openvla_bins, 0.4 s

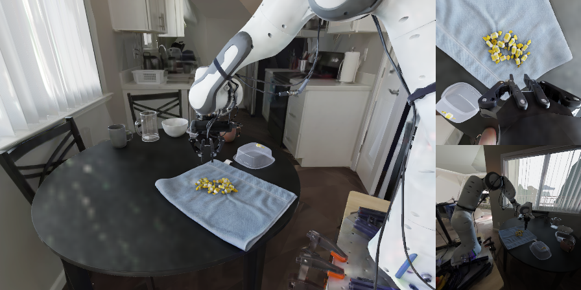R -42 55 884, -1 92 40, -100 2 -8, 35. Camera 496, 1 -92 -40

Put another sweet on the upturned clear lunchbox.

128 128 127 128 127 129 99
